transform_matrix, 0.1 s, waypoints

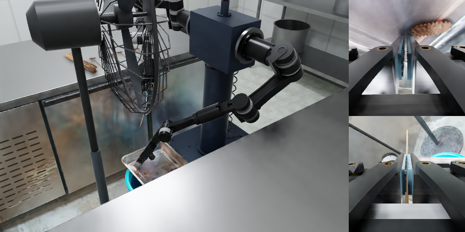R 418 -31 741, 40 68 -61, 30 -73 -61, 1. L 498 -48 349, 33 -38 -86, 79 62 3, 3. Camera 1024 1099 1522, -46 -69 -56, -83 56 0
right matrix: 0.863 0.305 0.403 0.418 -0.061 -0.729 0.682 -0.031 0.501 -0.613 -0.610 0.741; gripper: 0.001
left matrix: -0.521 0.787 0.330 0.498 0.688 0.616 -0.383 -0.048 -0.505 0.028 -0.863 0.349; gripper: 0.003

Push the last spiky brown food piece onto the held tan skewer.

right matrix: 0.862 0.310 0.402 0.418 -0.058 -0.727 0.685 -0.031 0.504 -0.613 -0.608 0.741; gripper: 0.000
left matrix: -0.524 0.786 0.329 0.506 0.688 0.618 -0.381 -0.050 -0.503 0.027 -0.864 0.350; gripper: 0.004
